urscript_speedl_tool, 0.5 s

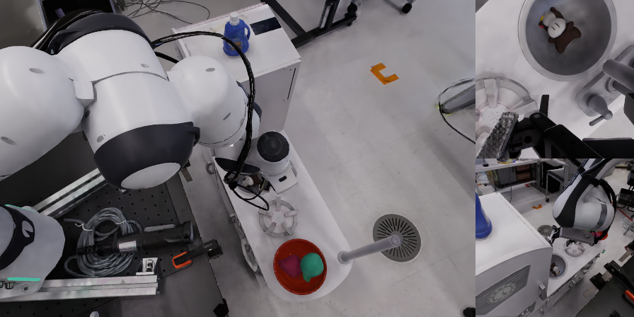R 103 921 374, 8 97 22, 28 -23 93, 77. Camera 1046, 0 91 42, 100 0 0

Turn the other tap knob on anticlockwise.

speedl(in_tool([-0.051, -0.047, 0.028, 0.16, 0.01, 0.10]), a=5)
rq_move(33)
